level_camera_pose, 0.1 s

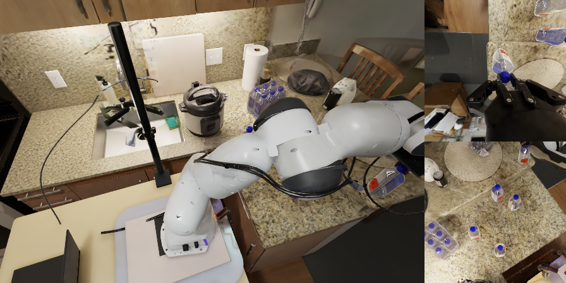R 695 652 428, 25 97 8, -31 0 95, 31. Camera 827, 0 76 65, 100 0 0
R674663357525597508469500595031

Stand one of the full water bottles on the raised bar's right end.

R674663357524597508469500595000
